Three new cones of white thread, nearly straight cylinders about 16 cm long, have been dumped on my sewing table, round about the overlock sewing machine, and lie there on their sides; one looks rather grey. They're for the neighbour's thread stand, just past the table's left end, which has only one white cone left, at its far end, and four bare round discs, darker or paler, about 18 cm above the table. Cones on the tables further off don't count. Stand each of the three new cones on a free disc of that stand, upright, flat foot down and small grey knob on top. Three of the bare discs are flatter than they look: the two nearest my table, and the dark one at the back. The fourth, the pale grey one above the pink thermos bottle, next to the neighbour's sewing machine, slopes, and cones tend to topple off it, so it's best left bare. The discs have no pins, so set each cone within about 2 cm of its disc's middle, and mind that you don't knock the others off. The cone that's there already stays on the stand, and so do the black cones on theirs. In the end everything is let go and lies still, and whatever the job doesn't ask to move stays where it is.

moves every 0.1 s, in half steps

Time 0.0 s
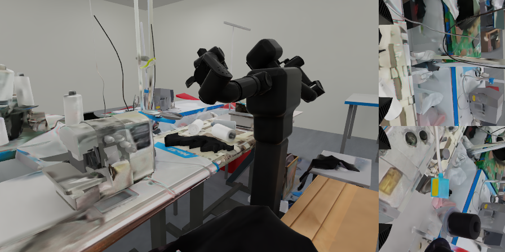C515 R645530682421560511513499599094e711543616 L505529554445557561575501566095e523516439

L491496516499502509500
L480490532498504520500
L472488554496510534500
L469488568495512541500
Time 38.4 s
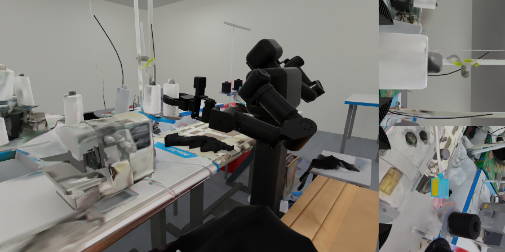C515 R645530682421560511513499599094e711543616 L477531500426482564566500575095e604561437

L532506469
L542508461e563448498
L547512455e568432494
L548522456
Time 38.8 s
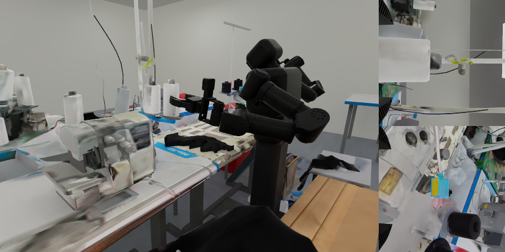C515 R645530682421560511513499599094e711543616 L486532493426481565566501575095e615553438

L542520458
L535512464e540444502
L523506475e523438485
L515514486
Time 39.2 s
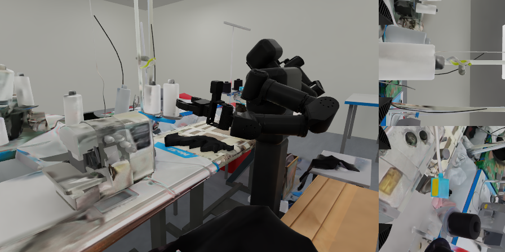C515 R645530682421560511513499599094e711543616 L492534487426481564565500576095e623544439

L506506495
L502502494e502486494
Le499488494
hold
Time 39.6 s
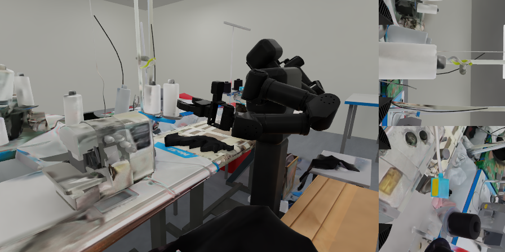C515 R645530682421560511513499599094e711543616 L493535486426482564566500576095e623542438

hold
hold
hold
hold
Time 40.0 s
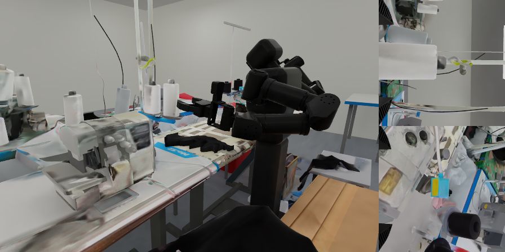C515 R645530682421560511513499599094e711543616 L493535486426482564565500576095e623542438

hold
hold
hold
hold
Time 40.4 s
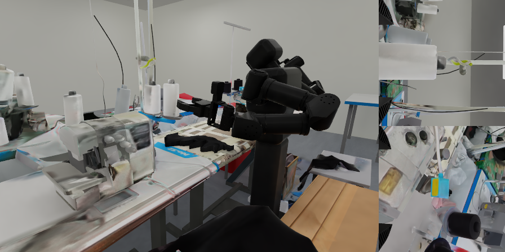C515 R645530682421560511513499599094e711543616 L493535486426482564565500576095e623542438

hold
hold
hold
hold
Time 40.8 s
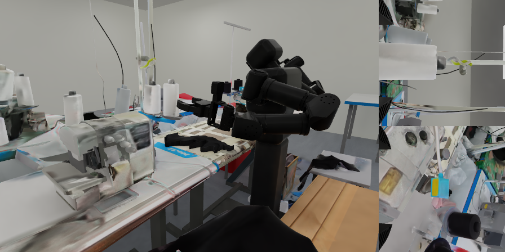C515 R645530682421560511513499599094e711543616 L493535486426482564565500576095e623542438

done
